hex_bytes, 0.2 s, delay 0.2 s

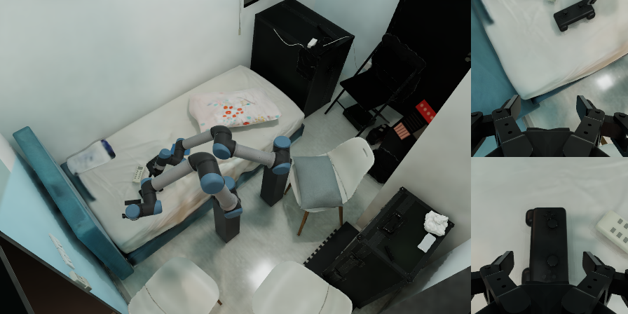R -589 2247 1268, -43 86 -28, -56 -1 83, 85. L -600 1996 883, -21 92 32, 97 15 20, 70. Camera 2775, 1 83 55, 100 -1 0

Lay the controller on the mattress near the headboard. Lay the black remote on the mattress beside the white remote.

done
